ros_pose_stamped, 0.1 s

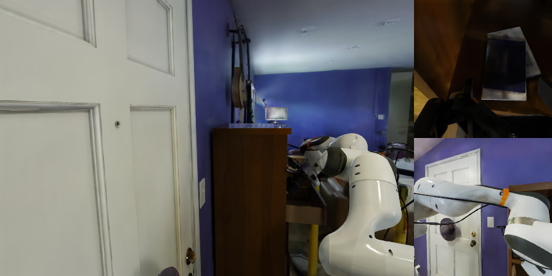R 649 347 -366, -31 71 -63, 92 39 -1, 78. Camera -619 115 106, 87 47 -13, 47 -88 -3
pose: {position: {x: 0.6489, y: 0.3470, z: -0.3660}, orientation: {x: -0.500, y: -0.753, z: -0.232, w: 0.360}}
gripper: {position: 0.0782}

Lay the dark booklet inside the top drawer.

pose: {position: {x: 0.6499, y: 0.3473, z: -0.3722}, orientation: {x: -0.497, y: -0.759, z: -0.231, w: 0.352}}
gripper: {position: 0.0384}
